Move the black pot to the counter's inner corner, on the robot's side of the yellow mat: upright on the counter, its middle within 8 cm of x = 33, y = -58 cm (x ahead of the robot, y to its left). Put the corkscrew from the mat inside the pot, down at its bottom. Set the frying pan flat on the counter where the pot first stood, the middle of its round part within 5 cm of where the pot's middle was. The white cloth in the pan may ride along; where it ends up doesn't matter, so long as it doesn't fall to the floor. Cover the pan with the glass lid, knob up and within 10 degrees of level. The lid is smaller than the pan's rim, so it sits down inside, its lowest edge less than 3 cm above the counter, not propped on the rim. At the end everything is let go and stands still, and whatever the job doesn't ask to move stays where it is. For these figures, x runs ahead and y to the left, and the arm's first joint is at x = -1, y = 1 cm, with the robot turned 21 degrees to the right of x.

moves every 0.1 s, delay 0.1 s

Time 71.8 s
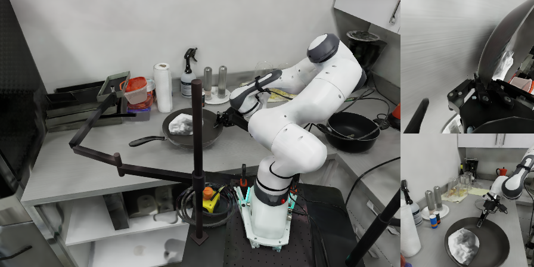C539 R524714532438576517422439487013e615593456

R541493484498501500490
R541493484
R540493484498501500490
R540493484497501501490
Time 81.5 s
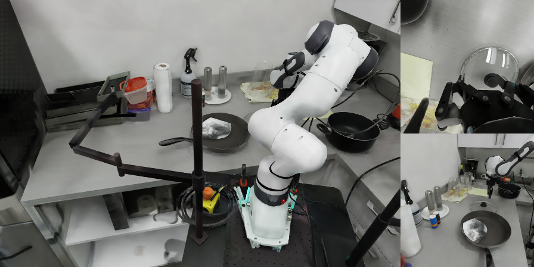C539 R610707548500600500411500455087e608578449

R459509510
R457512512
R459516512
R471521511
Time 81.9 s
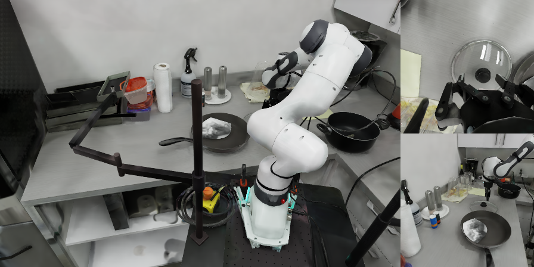C539 R599708549499600499411499454087e605578452

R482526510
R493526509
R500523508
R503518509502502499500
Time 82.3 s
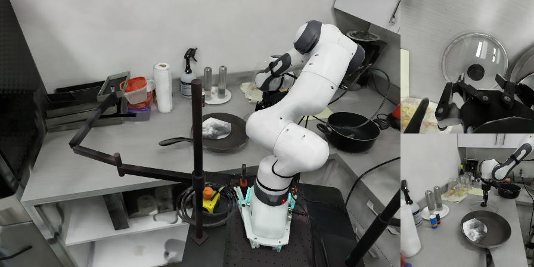C539 R592712550499600498411498454087e603579455

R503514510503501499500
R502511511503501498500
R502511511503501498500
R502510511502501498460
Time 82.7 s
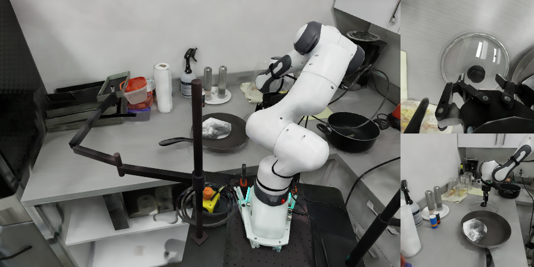C539 R592713549499600498411498455087e603580456

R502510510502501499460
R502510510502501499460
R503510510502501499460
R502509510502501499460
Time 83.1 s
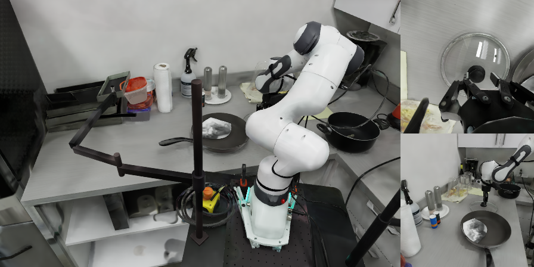C539 R592714550499600499411499455059e603580456

R501507508502500500460
R499506505501500500460
R499505503501500500460
R499505502500500500460
